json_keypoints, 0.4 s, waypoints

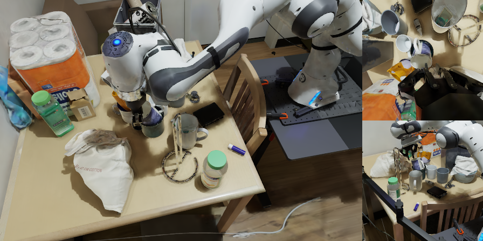R 744 103 159, -1 -19 -98, 5 98 -19, 32. Camera 692 619 802, -11 -58 -81, -98 19 -1
{"arm": {"points": [745.1, 126.2, 277.1, 742.2, 78.0, 164.3, 744.9, 128.7, 154.4]}}

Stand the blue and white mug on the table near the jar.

{"arm": {"points": [734.9, 120.8, 243.5, 733.0, 74.7, 129.7, 736.0, 125.8, 120.8]}}
